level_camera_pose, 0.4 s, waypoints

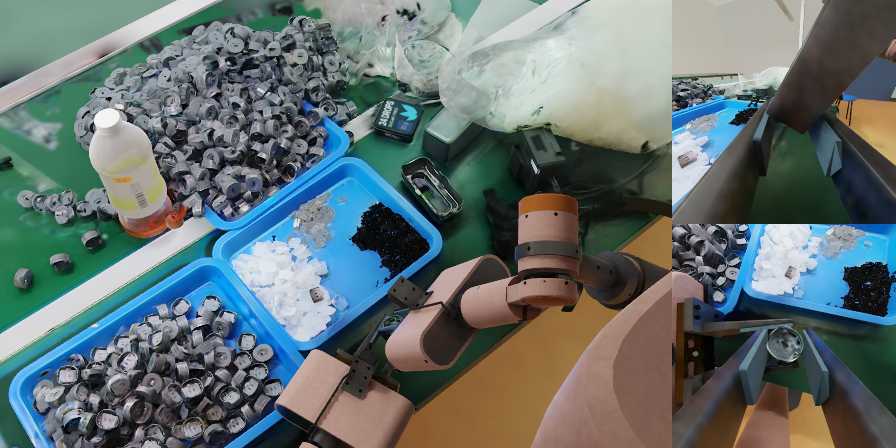R 76 876 422, -40 86 30, 61 1 79, 26. L 71 894 422, 51 0 86, 86 0 -51, 26. Camera 988, 0 84 55, 100 0 0
R519719356460586530561501579026 L518723355551500586586500449026

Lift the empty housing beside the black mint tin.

R519719356460586530561501579041 L518723355551500586586500449000
